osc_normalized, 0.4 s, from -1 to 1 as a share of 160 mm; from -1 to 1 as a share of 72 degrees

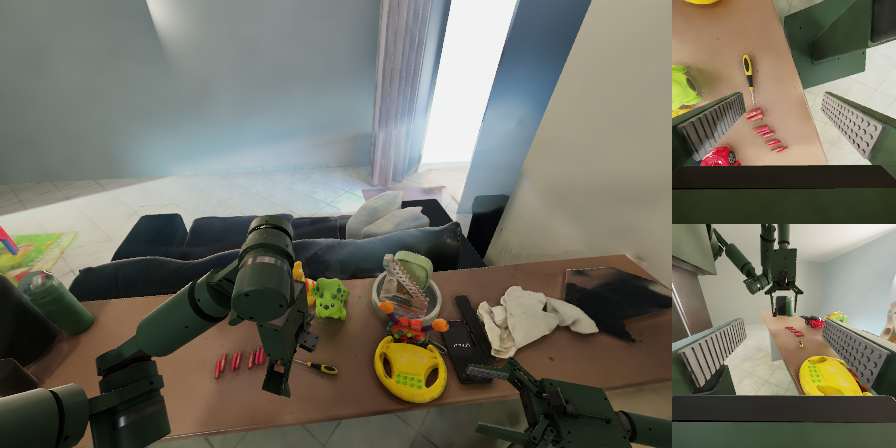R 333 -230 177, 19 98 0, 98 -19 0, 85. L 394 86 143, 0 0 -100, -96 29 0, 85. Base. Head 0 37. Camera 112 2 720, 79 0 -61, 0 -100 0

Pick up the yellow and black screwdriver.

[0.000, 0.000, 0.000, 0.000, 0.000, 0.000, -1.00, 0.000, 0.000, 0.000, 0.000, 0.000, 0.000, -1.00, 0.117, -0.041, 0.001, 0.000, 0.000]
